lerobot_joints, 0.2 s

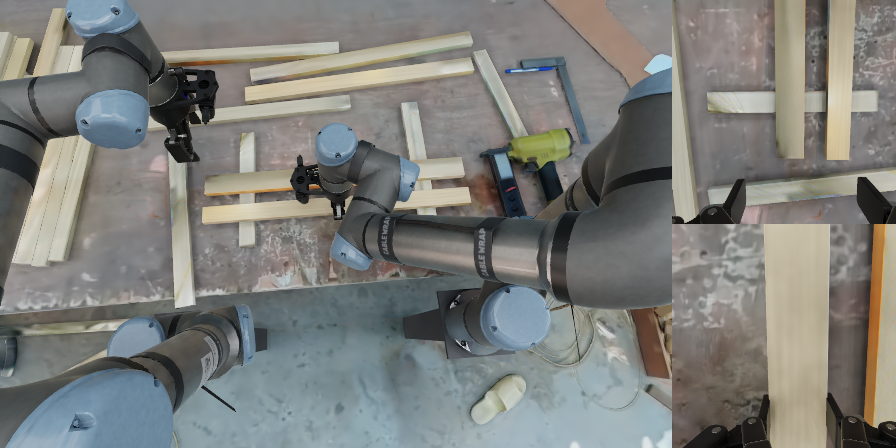R joints -28 -97 -128 -45 90 -28, 318 -42 44, 0 0 -100, 100 0 0, 45. L joints -86 -78 -111 -81 90 93, 406 248 251, 0 0 -100, -100 0 0, 87. Camera -3 -24 895, 30 -1 -95, -8 -100 -1
{"right_j1.pos": -28.0, "right_j2.pos": -96.6, "right_j3.pos": -128.4, "right_j4.pos": -45.1, "right_j5.pos": 89.8, "right_j6.pos": -28.1, "right_grip.pos": 51, "left_j1.pos": -86.2, "left_j2.pos": -78.1, "left_j3.pos": -111.5, "left_j4.pos": -80.5, "left_j5.pos": 90.2, "left_j6.pos": 93.5, "left_grip.pos": 99}

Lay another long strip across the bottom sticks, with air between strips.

{"right_j1.pos": -28.1, "right_j2.pos": -97.8, "right_j3.pos": -128.8, "right_j4.pos": -43.6, "right_j5.pos": 89.8, "right_j6.pos": -28.2, "right_grip.pos": 11, "left_j1.pos": -86.2, "left_j2.pos": -78.1, "left_j3.pos": -111.5, "left_j4.pos": -80.5, "left_j5.pos": 90.2, "left_j6.pos": 93.5, "left_grip.pos": 100}
